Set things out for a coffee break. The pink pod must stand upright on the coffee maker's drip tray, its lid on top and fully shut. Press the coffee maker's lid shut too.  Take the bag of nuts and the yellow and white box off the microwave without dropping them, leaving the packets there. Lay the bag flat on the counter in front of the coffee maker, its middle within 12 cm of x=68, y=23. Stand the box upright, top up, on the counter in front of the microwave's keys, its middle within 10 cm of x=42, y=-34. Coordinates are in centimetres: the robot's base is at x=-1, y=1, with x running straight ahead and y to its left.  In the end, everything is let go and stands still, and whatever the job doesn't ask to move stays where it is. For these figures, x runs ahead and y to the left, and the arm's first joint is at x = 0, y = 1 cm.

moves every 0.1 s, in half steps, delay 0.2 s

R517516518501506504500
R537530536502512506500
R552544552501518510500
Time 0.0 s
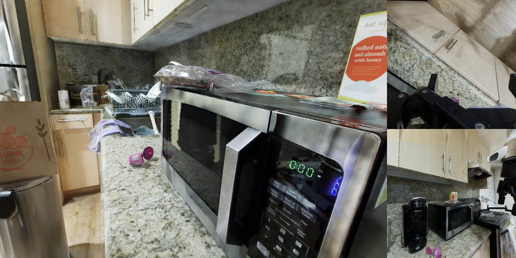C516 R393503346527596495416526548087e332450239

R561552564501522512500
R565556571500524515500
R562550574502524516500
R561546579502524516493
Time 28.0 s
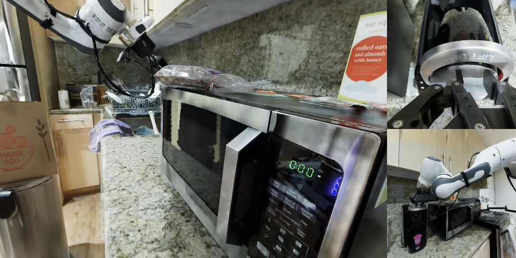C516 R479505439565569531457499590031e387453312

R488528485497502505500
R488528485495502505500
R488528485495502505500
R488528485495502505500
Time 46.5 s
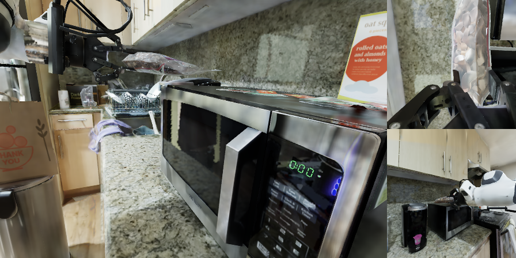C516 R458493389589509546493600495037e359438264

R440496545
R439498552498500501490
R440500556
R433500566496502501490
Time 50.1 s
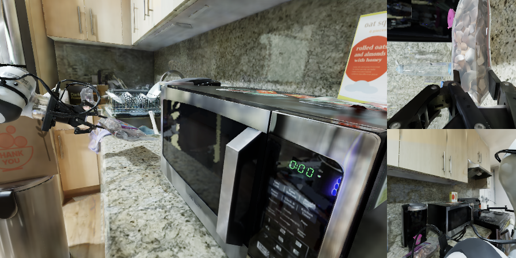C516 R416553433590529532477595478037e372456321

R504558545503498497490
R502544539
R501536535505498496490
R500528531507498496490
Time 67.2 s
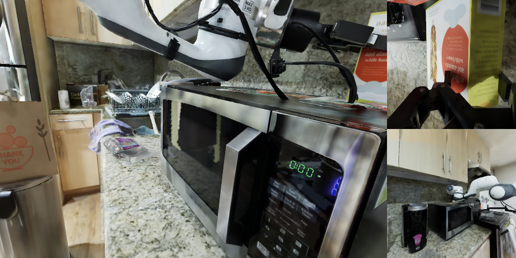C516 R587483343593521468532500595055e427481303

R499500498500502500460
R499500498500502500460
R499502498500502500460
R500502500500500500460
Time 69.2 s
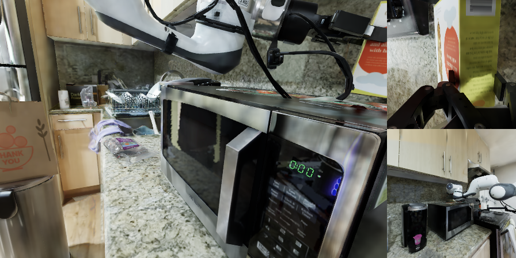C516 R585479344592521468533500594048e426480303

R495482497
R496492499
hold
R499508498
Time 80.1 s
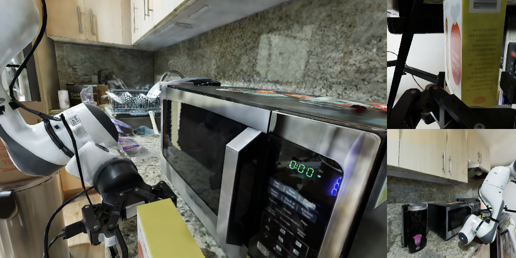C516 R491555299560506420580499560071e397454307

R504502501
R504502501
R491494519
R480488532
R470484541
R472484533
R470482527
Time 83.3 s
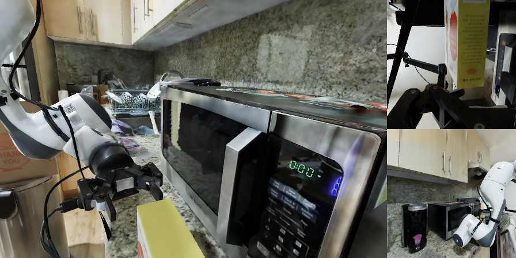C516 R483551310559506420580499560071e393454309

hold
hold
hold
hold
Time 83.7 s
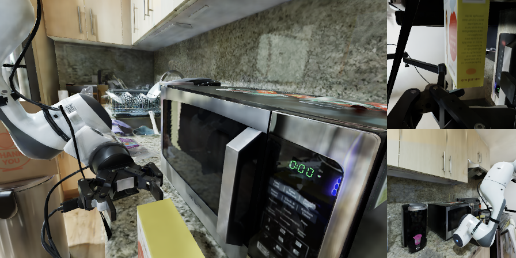C516 R483551310559506420580499560071e393454309

hold
hold
hold
hold
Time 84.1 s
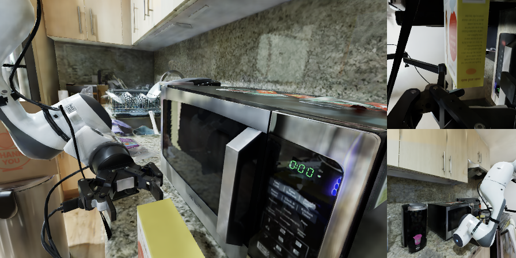C516 R483551310559506420580499560071e393454309

hold
hold
hold
hold
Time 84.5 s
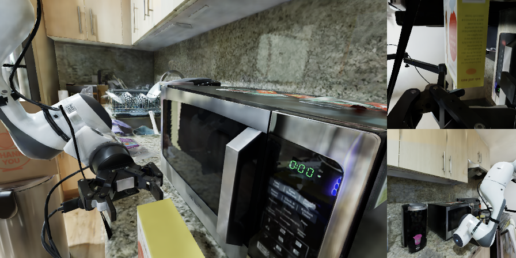C516 R483551310559506420580499559071e393454309

done
